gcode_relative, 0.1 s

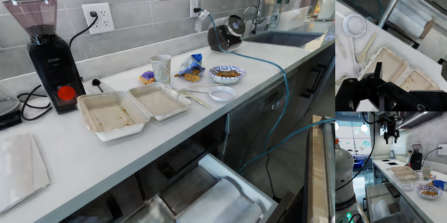R 412 129 337, -8 -5 -100, -26 97 -3, 82. Camera 239 466 301, 52 -65 -56, -81 -58 -8

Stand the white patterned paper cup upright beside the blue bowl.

G91 G1 X8.0 Y-4.1 Z-3.8 A-0.1 B-0.1 C-0.5 S42.9
